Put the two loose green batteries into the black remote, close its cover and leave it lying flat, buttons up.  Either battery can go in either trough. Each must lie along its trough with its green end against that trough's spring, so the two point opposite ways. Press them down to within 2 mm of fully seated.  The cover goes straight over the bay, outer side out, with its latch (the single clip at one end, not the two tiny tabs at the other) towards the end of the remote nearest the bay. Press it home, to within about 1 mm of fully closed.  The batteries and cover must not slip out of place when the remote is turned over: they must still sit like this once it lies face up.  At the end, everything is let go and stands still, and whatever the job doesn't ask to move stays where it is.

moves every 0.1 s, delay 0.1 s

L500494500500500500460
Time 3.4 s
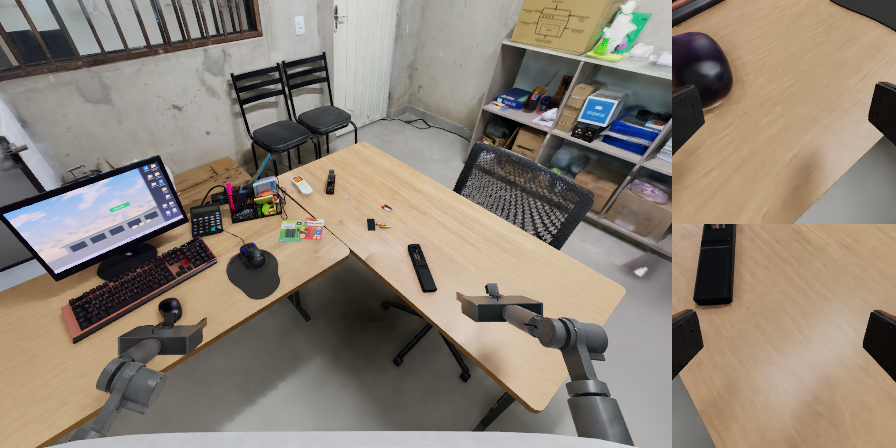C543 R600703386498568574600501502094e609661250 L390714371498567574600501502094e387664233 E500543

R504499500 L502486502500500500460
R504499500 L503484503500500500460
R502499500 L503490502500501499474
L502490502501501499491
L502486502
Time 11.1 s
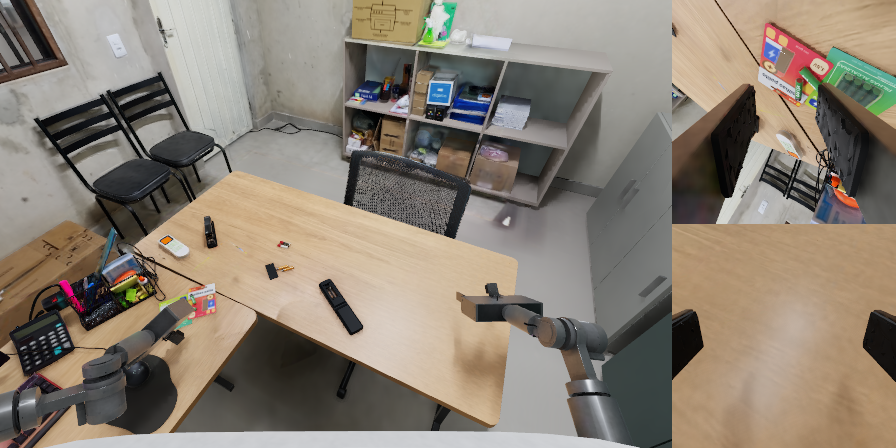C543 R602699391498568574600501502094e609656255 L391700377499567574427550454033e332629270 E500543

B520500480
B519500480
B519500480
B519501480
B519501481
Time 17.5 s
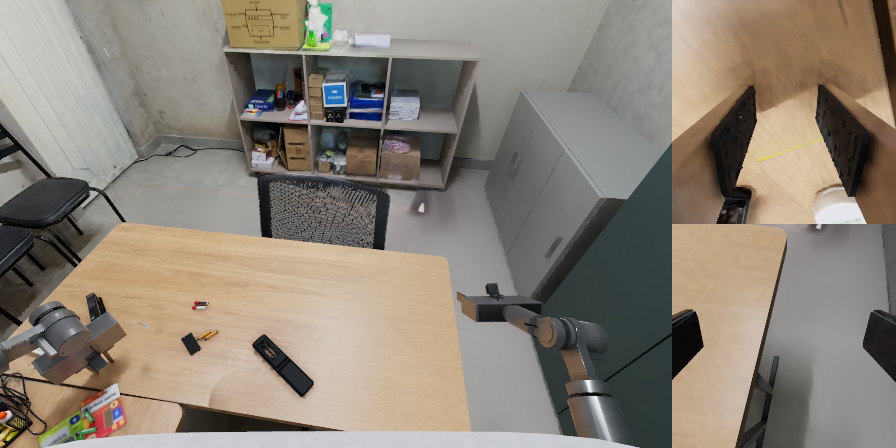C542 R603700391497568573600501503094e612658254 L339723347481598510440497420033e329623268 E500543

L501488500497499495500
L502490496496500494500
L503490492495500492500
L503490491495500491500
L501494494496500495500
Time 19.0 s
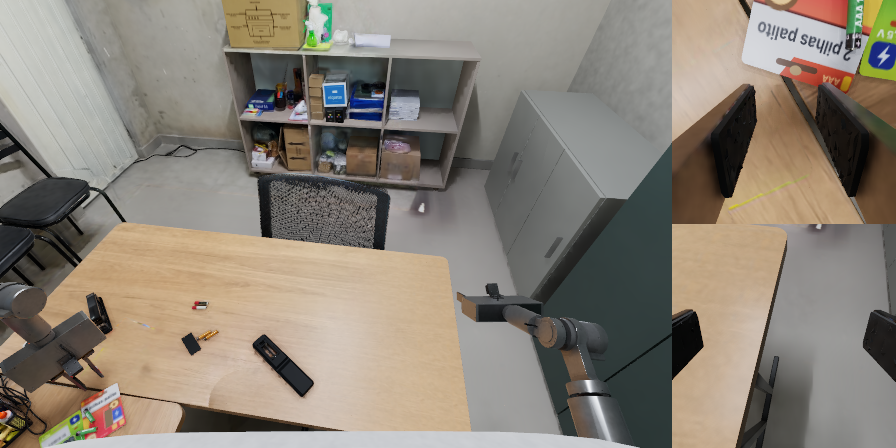C542 R603700391497568573600501503094e612658254 L344716333514598488440499420033e323614269 E500543

L503500490497500496500
L503500490497500495500
L502500491497499495500
L503500491498500496500
L503500492498500497500
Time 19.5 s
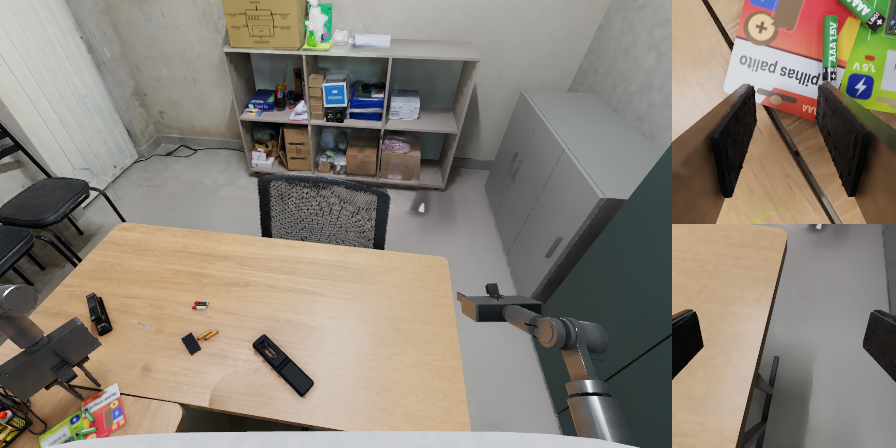C542 R603700391497568573600501503094e612658254 L345716327523596482440500420033e322613268 E500543

L502500493497500497500
L502500494498500497500
L502500495
L501500495499500498500
L502500495498500498500
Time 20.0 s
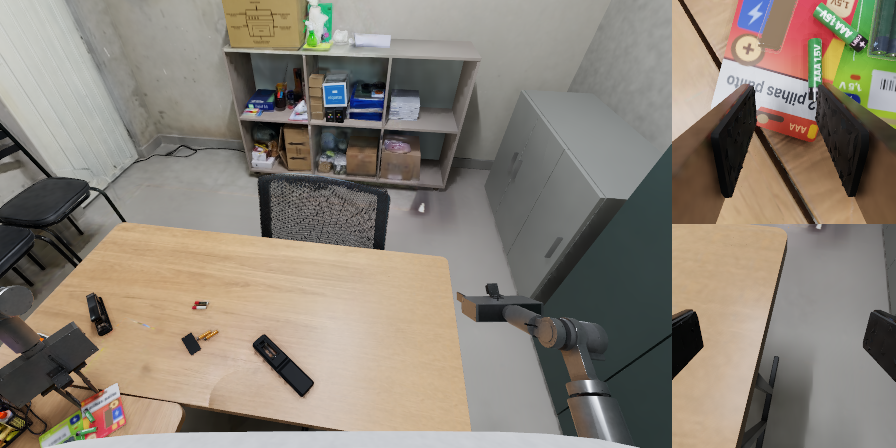C542 R603700391497568573600501503094e612658254 L346716323527594479440500420033e322614267 E500543

L502500496498499498500
L502500497
L501500496499500498500
L502500496
L502500497499500499500
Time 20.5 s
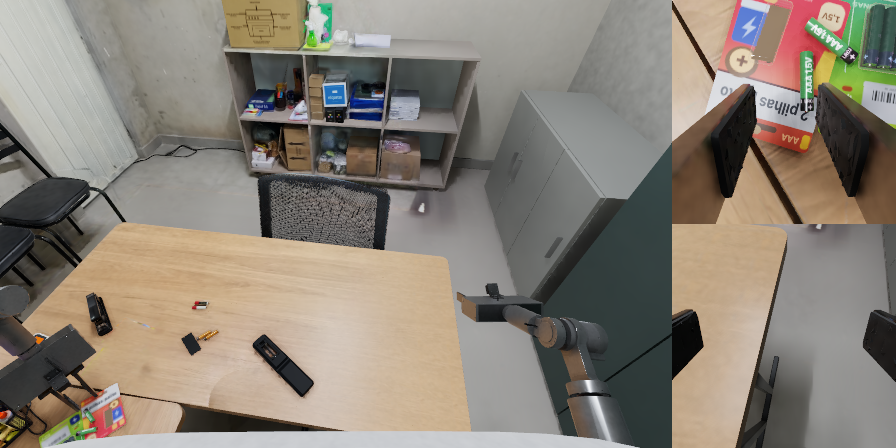C542 R603700391497568573600501503094e612658254 L346716321530592477440500420033e322613268 E500543

L501500497498500498500
L501500496
L502500497499500498500
L502500496
L502500496499500499500
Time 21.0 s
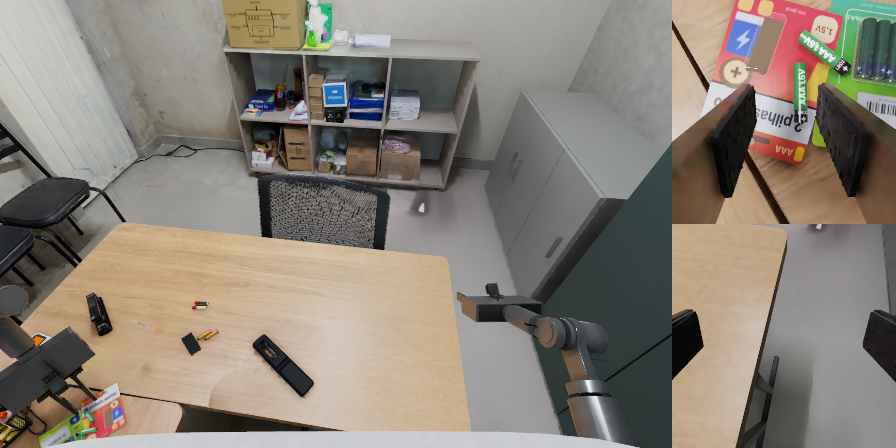C542 R603700391497568573600501503094e612658254 L347716319533591475440500420033e323614268 E500543

L501500497499500498500
L501500498
hold
hold
hold
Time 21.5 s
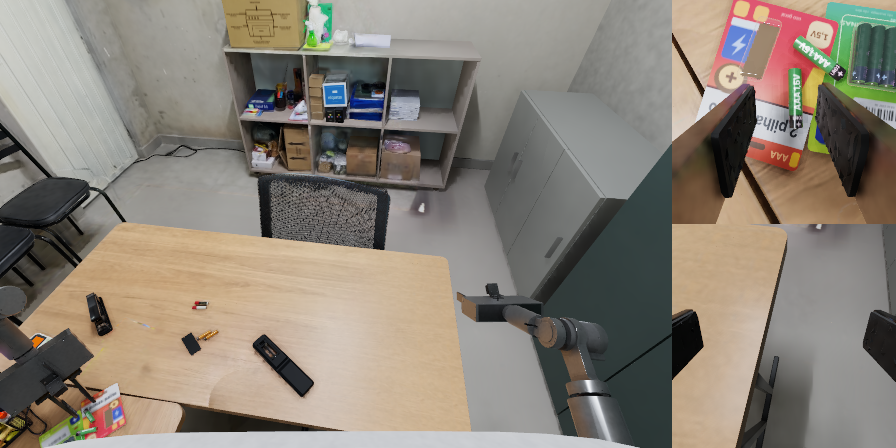C542 R603700391497568573600501503094e612658254 L347716318535590474440500420033e323614268 E500543

hold
L499504498e501501499
L497512493e502504497
L497513492e502505497
L499507496e501503499
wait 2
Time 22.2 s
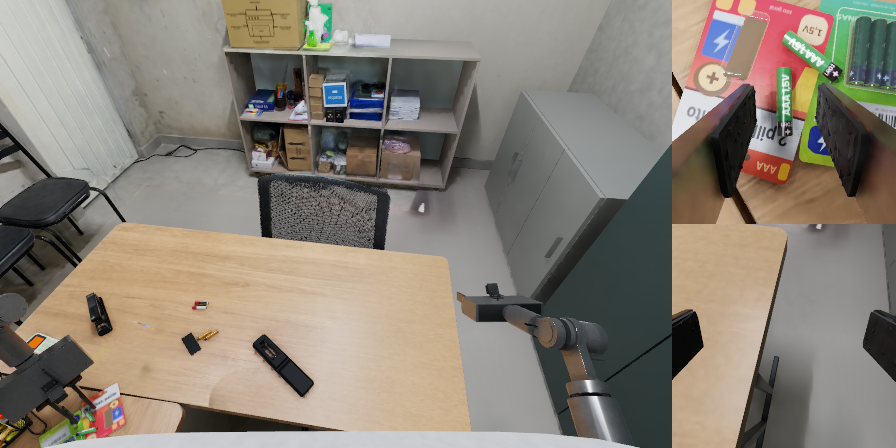C542 R603700391497568573600501503094e612658254 L347720316535590474440500420033e323615267 E500543

hold
hold
L499503501500501501485
L499505502500501501485
L500505501
L500505501
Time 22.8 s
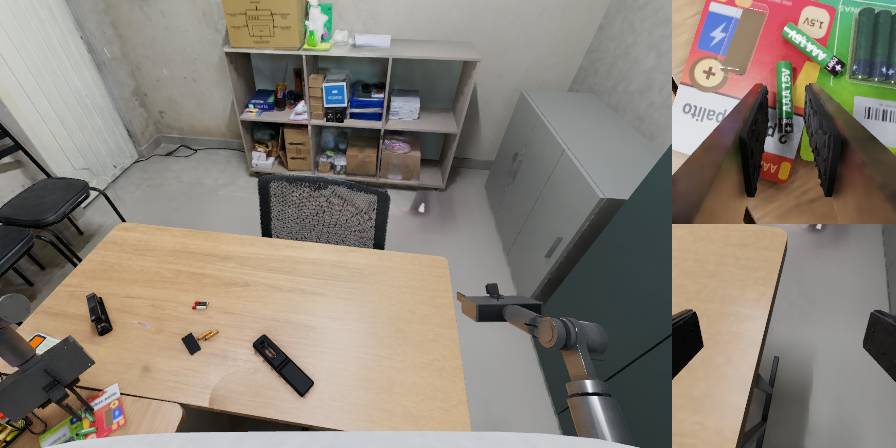C542 R603700391497568573600501503094e612658254 L346721316534590474440500420019e324616267 E500543

L500505500
L500505500
L500503500500500500488
L500500500500500500488
hold
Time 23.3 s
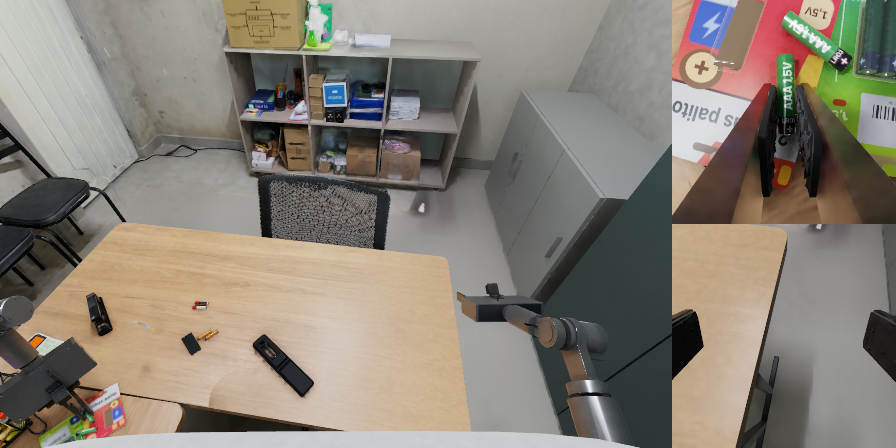C542 R603700391497568573600501503094e612658254 L346724316534590474440500420009e325617268 E500543

hold
hold
L500494500
L500488500
L500487499
L499487499
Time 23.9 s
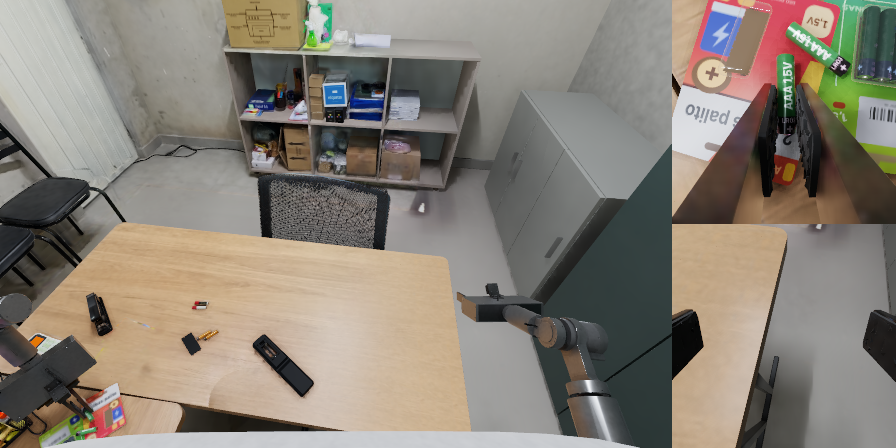C542 R603700391497568573600501503094e612658254 L347721317534590474439500420009e324616267 E500543

L499487499
L500487499
L500487499
L499486500
L499486500
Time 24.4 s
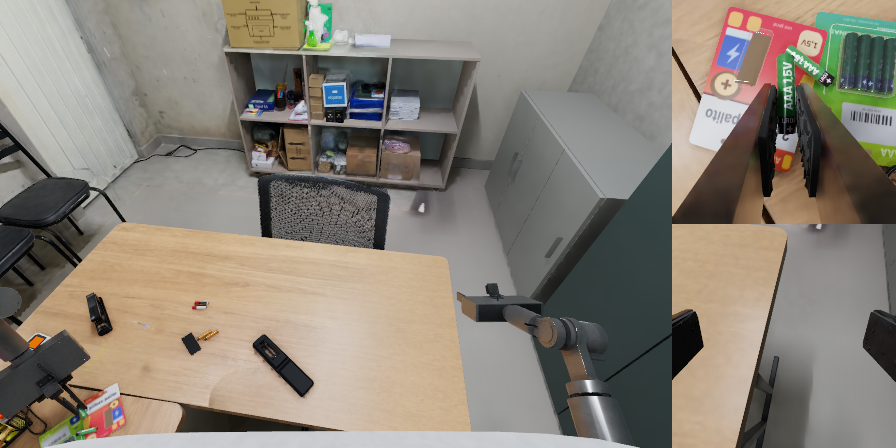C542 R603700391497568573600501503094e612658254 L347714316534590474439500420009e321612266 E500543

L500488500
L500494500
hold
hold
hold
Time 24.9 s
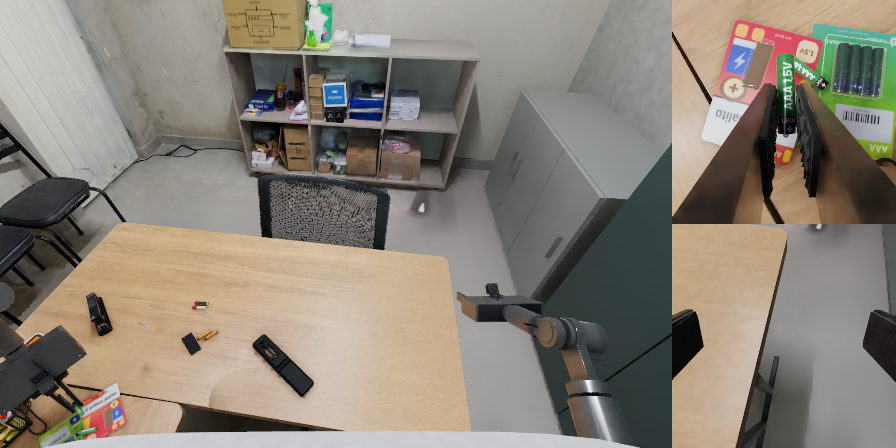C542 R603700391497568573600501503094e612658254 L347710317534590474439500420009e320611265 E500543

L505502500e503503502
L519507502498500500500e510511508
L537511506496501501500e520520517
L556513511495503503500e530527525
L570512518496505505500e540531532
L582506526499506506500e550531537
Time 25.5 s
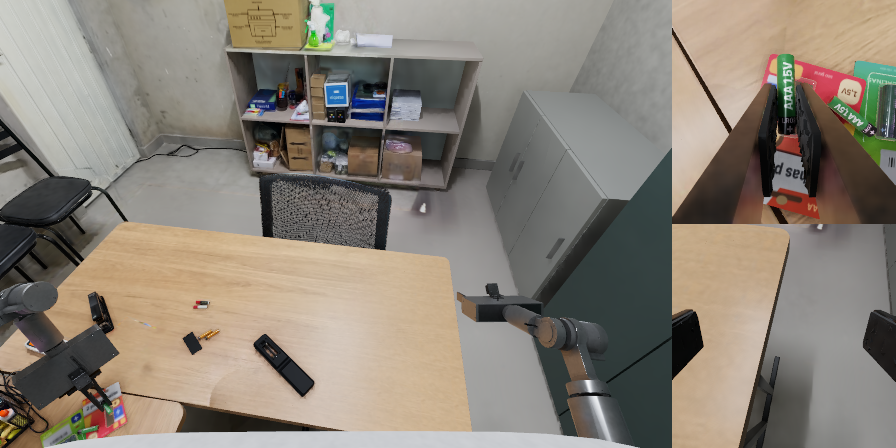C542 R603700391497568573600501503094e612658254 L365715320530590467438492422009e330619273 E500543

L589498533502506507500e557527541
L594488540505506509500e564521545
L596477545509505509500e569513545
L595467546513504508500e569505542
L589460544515503508500e567498539
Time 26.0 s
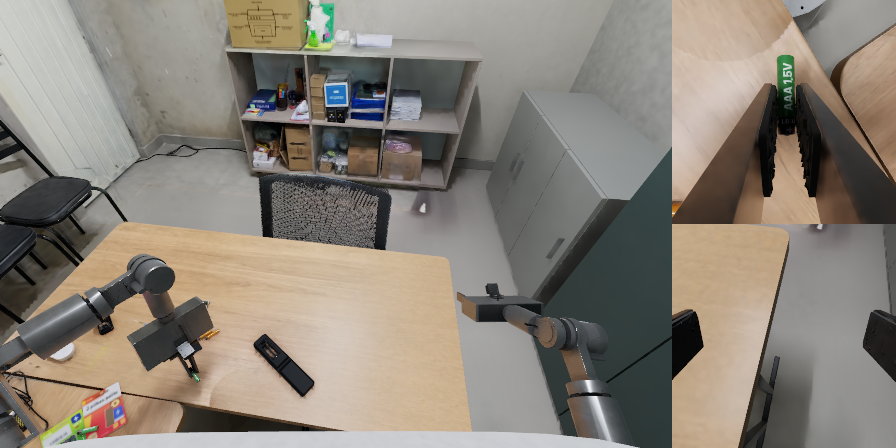C542 R603700391497568573600501503094e612658254 L413709340512596473434488426009e361631295 E500543

L580456539515502506500e562493533
L567458532514500504500e552490526
L550465523512500502500e538490518
L529478513507500501500e522494510
L511492504e509497504
